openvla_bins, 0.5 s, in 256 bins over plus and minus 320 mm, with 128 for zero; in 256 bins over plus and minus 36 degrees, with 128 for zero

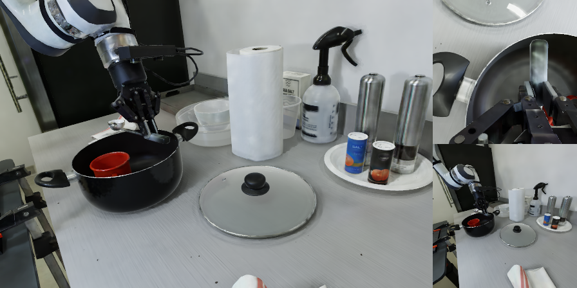R -155 -29 655, 33 94 10, -57 28 -77, 15. Camera 384, -10 -90 -43

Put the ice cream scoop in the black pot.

130 147 137 127 128 127 0
